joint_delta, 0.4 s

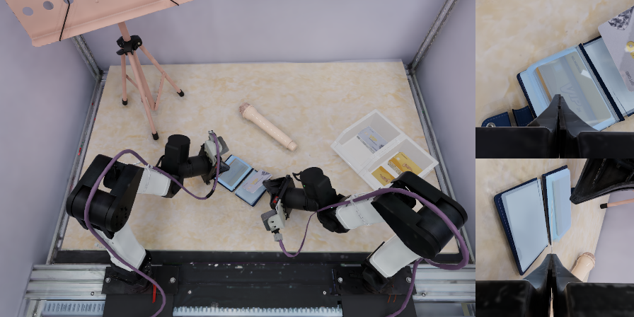R joints 40 90 19 42 -26 -91, 255 -33 56, 31 85 -43, 36 32 88, 1. L joints -20 99 33 34 39 21, 326 86 38, 40 -81 -42, -89 -45 1, 0. Camera -158 15 962, 48 3 -87, 1 -100 -3

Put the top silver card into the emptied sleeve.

R489586531587433449499 L499503498505488503500
